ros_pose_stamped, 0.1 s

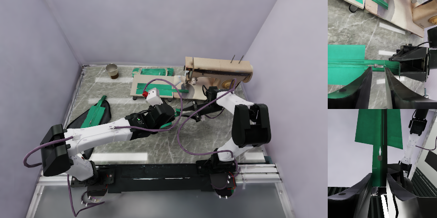R 237 -143 180, -2 92 -38, -98 -9 -17, 24. L 231 -84 210, 79 -38 -48, -3 -81 59, 24. Camera -134 -8 861, 51 -7 -86, -9 -100 2
right_pose: {position: {x: 0.2367, y: -0.1430, z: 0.1797}, orientation: {x: -0.646, y: 0.523, z: 0.359, w: 0.425}}
right_gripper: {position: 0.0244}
left_pose: {position: {x: 0.2312, y: -0.0840, z: 0.2101}, orientation: {x: 0.852, y: 0.124, z: 0.423, w: 0.283}}
left_gripper: {position: 0.0238}

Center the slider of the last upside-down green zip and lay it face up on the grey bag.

right_pose: {position: {x: 0.2371, y: -0.1431, z: 0.1794}, orientation: {x: -0.647, y: 0.521, z: 0.359, w: 0.426}}
right_gripper: {position: 0.0000}
left_pose: {position: {x: 0.2302, y: -0.0859, z: 0.2094}, orientation: {x: 0.855, y: 0.117, z: 0.418, w: 0.285}}
